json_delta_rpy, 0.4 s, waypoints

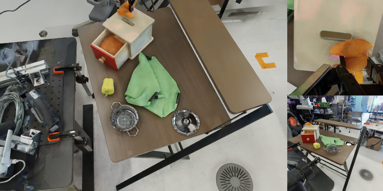R 554 349 143, 0 0 -100, -82 57 0, 37. Camera 564 -344 749, 4 45 -89, 100 -7 1

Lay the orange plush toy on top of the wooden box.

{"arm": {"position": {"x": 7.3, "y": 5.4, "z": -8.7}, "rotation": {"roll": 0.2, "pitch": 0.1, "yaw": -0.2}, "grip": 0.00}}
